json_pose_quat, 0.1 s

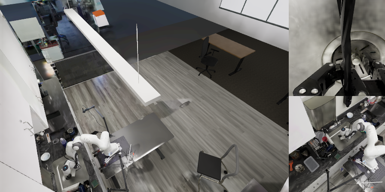R 624 -71 -4, 18 -9 -98, 43 90 -1, 30. Camera 81 1093 2381, -38 -58 -72, -84 54 0
{"arm": {"position": [0.624, -0.071, -0.004], "rotation": [0.100, 0.219, 0.970, -0.026], "gripper": 0.030}}

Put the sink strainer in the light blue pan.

{"arm": {"position": [0.626, -0.071, -0.010], "rotation": [0.101, 0.217, 0.971, -0.024]}}
